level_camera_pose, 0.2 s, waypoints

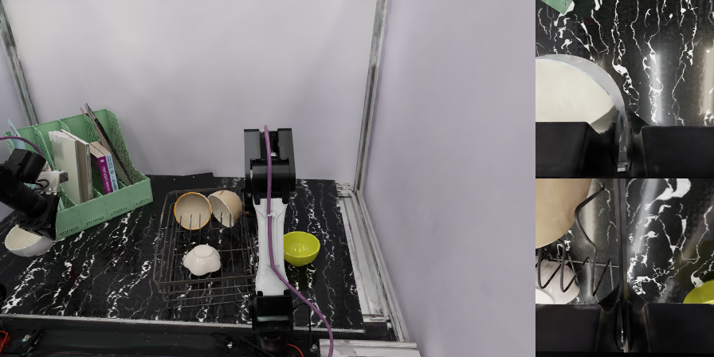R -45 657 888, -22 96 16, 97 20 13, 3. L -551 605 806, 7 82 56, 99 0 -12, 6. Camera 732, 0 48 88, 100 0 0
R489664472478596516597520513003 L362651452507582556599500488006

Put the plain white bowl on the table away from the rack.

R489664472478596515597520512000 L354660444495589545597516479000
